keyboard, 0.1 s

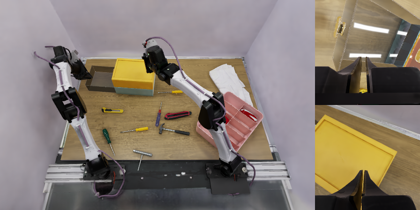R -55 744 683, -41 42 81, 90 2 44, 3. L -404 857 691, 27 79 55, 85 -46 25, 6. Camera 961, 0 87 50, 100 0 0

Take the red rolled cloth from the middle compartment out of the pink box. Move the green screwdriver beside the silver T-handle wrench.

R> d11 f1 s9 k1 q1 l1 z26 L> d4 r5 s13 k2 j1 z41
